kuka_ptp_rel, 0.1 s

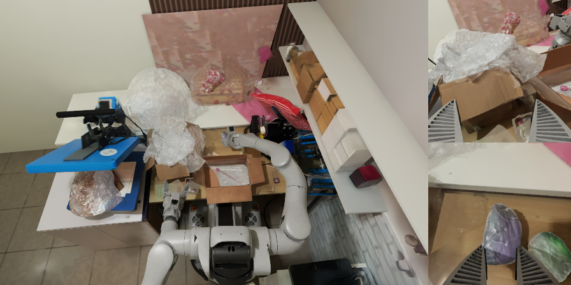R joints 8 -14 -126 -61 137 -20 -23, 739 -24 50, 54 18 -82, 22 -97 -7, 47. L joints 159 19 -14 -167 -7 26 10, 363 270 194, 93 2 -37, -9 -96 -28, 118. Camera -152 34 1359, 56 2 -83, -1 -100 -3

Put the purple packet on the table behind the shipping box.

R: PTP_REL {A1 -0.95, A2 -0.09, A3 1.05, A4 0.57, A5 -0.95, A6 -0.33, A7 -0.10}
R: GRIP(44.3)
